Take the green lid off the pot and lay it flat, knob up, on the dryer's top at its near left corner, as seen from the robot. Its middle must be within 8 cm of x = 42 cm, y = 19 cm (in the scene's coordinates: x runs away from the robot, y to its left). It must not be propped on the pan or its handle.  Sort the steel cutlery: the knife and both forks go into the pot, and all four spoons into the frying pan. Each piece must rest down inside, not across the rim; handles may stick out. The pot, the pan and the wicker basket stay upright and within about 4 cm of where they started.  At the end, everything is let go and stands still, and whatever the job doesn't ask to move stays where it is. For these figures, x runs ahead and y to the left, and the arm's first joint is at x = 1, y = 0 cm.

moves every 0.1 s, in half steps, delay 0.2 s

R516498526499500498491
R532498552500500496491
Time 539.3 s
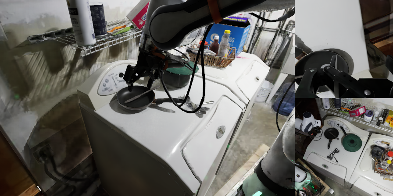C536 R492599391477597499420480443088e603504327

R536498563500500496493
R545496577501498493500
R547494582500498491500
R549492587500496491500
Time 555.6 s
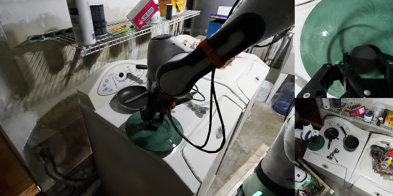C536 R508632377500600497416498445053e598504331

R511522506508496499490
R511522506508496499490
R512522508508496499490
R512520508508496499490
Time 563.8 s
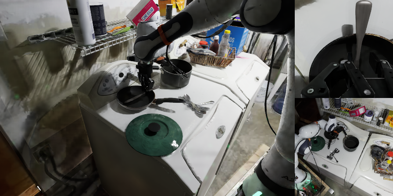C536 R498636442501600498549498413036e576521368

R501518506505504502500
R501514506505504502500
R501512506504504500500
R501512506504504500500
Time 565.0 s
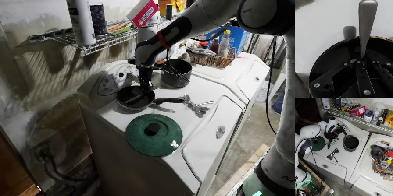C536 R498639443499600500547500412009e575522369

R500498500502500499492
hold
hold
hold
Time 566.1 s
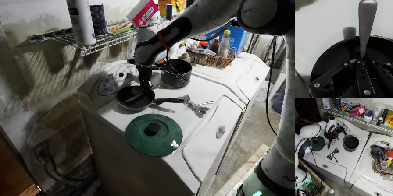C536 R497637444499600502547502412009e575521368

R506478493
R506486493
R506490493495500498492
R504490494
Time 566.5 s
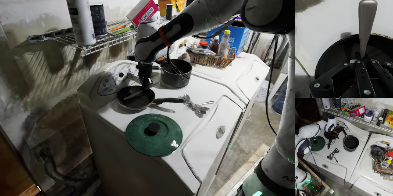C536 R497634444499600502547502412009e576520367

R501490497
R497492499
R496496500
R496500500
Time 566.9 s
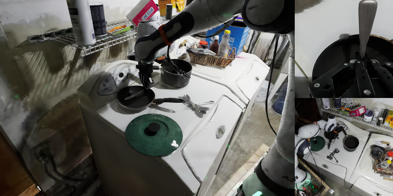C536 R498633443500600501547501412009e576520366

R496502500
R496504500
R496504500
R497502499
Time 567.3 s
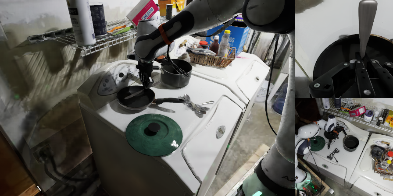C536 R498633443500600501547501412009e577520366

R498504501
hold
hold
hold
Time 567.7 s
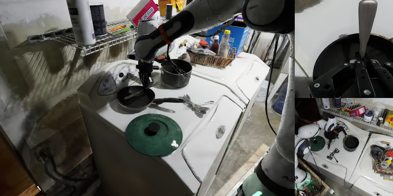C536 R498633443500600500547500412009e577520366

R498504501
hold
hold
hold
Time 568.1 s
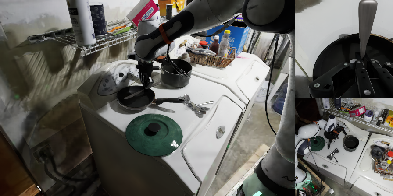C536 R498633443500600500547500412009e577520366

hold
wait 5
R511470515503496497492
R523440527506494493492
R540430546508490488492
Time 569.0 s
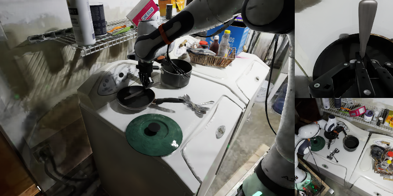C536 R498633444499600500548500412009e577520367

R559428559511490484492
R571436567512490484492
R559454550511492486492
R561458550511492484492
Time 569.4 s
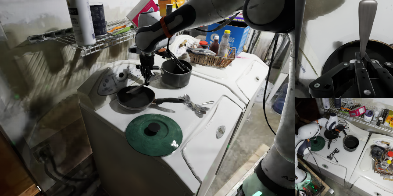C536 R502624451503600503551501414009e578520367

R562456551511490484492
R567450558512488484492
R556458548511492486492
R559456549511492484492
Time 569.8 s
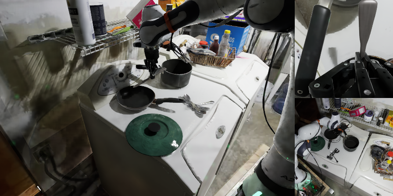C536 R509619459507600507555502417009e579519368

R562452551511490484492
R568446560512490482492
R557456549511492484492
R558454551511492484492
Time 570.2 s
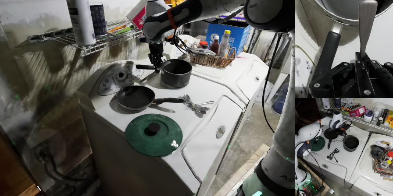C536 R516614467511599511559502419009e581519368

R558454553511490484492
R564450561512490484492
R553458551509492485492
R554458553511492484492
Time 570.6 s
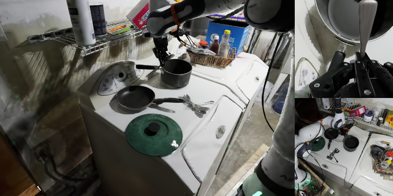C536 R523608475515598515562503422009e582519369

R554456559511492484492
R560454567512490484492
R548464555509492485492
R551464556509492485492
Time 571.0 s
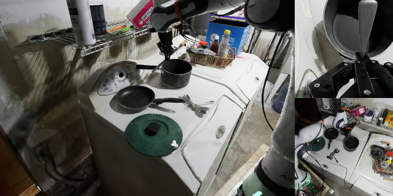C536 R530602482518596520566503425009e583520370

R552460563511492484492
R557454571512492482492
R547464558511494484492
R548464560511492484492
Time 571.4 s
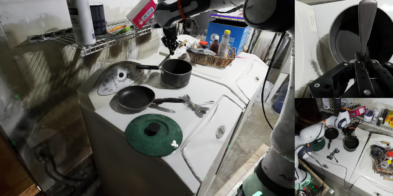C536 R538596490522595524569503428009e584520372

R552464563510490483492
R560458572512490482492
R547466558511492484492
R530476539508496488492
